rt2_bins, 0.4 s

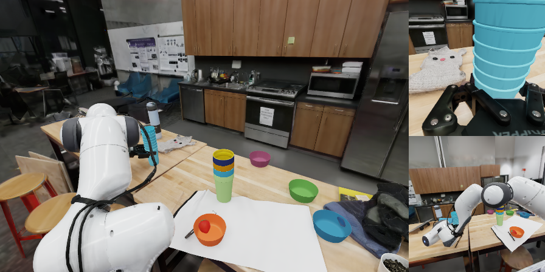R 565 492 93, 84 -48 -26, -50 -87 0, 71. Camera -122 -317 655, 76 49 -43, 52 -85 -5

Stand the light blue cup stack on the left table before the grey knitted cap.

0 128 128 128 127 129 128 0
